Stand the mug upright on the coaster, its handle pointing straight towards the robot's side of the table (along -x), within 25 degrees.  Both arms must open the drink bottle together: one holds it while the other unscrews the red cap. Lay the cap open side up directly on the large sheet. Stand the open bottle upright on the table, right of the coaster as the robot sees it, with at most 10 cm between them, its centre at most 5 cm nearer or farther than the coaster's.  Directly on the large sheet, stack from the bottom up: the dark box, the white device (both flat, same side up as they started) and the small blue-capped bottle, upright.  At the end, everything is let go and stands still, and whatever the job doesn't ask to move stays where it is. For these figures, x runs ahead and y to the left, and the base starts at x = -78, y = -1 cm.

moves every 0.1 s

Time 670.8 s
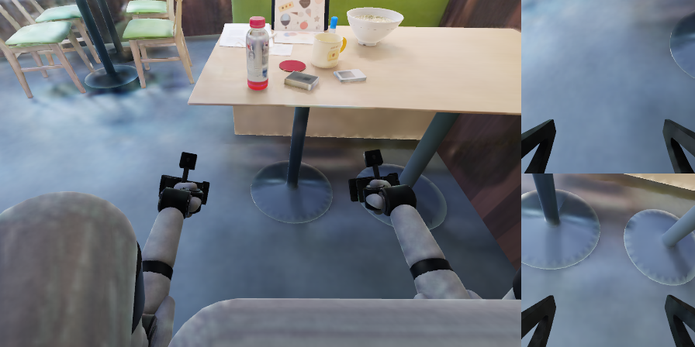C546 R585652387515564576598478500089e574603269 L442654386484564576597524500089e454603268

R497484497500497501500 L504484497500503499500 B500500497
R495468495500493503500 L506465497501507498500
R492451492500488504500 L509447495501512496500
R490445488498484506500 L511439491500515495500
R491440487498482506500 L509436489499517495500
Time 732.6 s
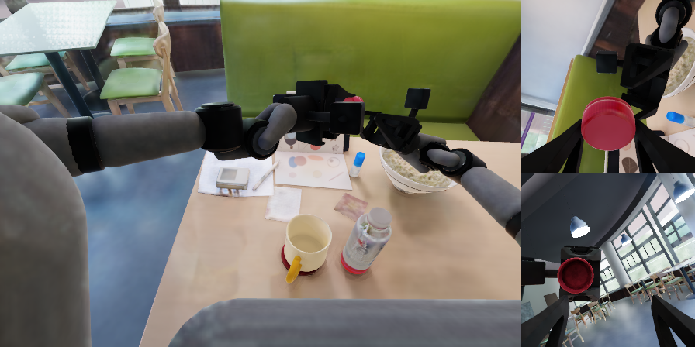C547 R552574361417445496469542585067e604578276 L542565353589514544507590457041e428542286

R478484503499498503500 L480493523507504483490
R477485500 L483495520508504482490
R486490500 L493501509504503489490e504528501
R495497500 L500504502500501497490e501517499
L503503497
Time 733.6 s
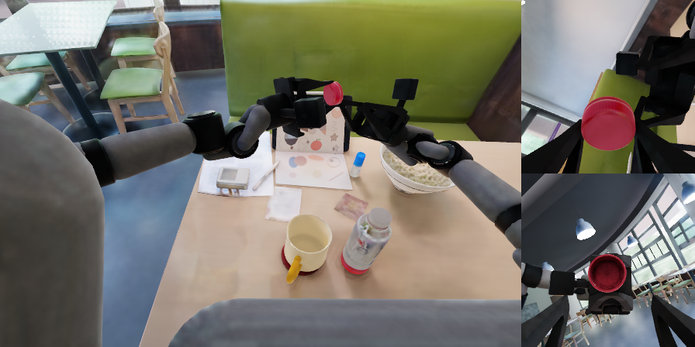C547 R545569361418443494466541585067e603578277 L535563360591493540523590464041e429552286

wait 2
R489491499
R479482497
R476479495
R481483496
R486489498
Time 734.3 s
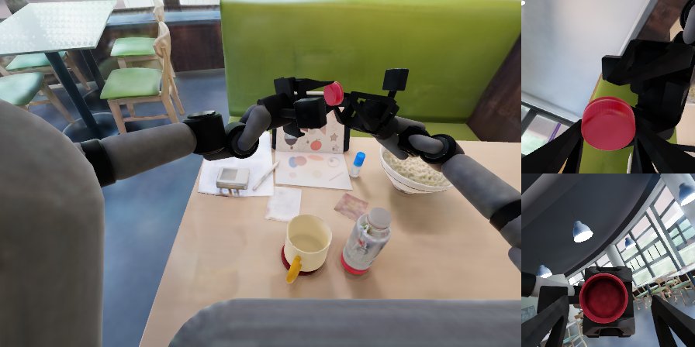C547 R537563361418443496467542584067e603579276 L536563360591493540523590464041e429552286

R488490497
R493493498500499500460
R497495498501499500460
R499497499501500500460
R500498499501500500460 L501499498
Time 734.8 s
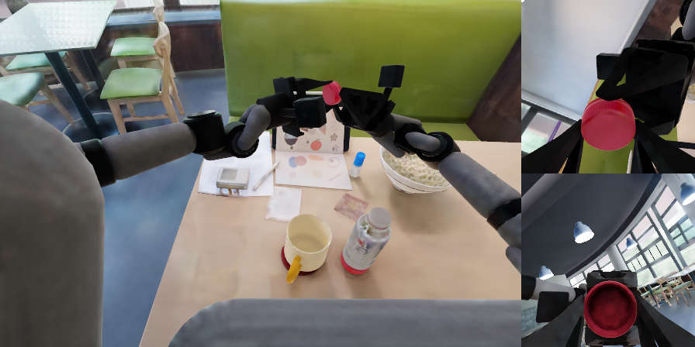C547 R535561360418443496466542584041e602579277 L535563361591494542523590464041e429552286

R500498499501500500460 L501499498
R499498499501500500460 L501499498
R500498499 L500498499
R500498499 L500498499
R500498499
hold
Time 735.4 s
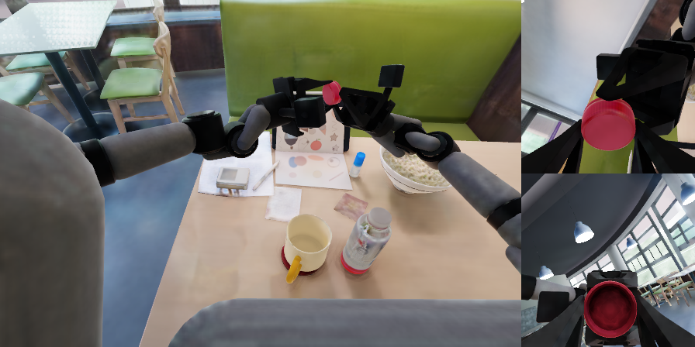C547 R535561360418443496466542584041e602579277 L535563361591493541523591464041e429552286

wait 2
L501499499500500500520
L501500499500500500520
L501500499500500500518
L498501502
L498502503
